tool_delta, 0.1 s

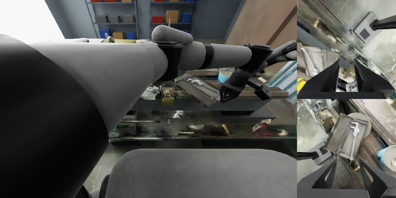R 504 304 494, -47 82 33, 58 0 81, 62. L 361 341 331, 3 100 -4, -74 0 -67, 36. Base. Camera 518, 0 72 70, 100 0 0

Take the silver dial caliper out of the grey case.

R500500500500500500501 L500500500500500500499 B509495500
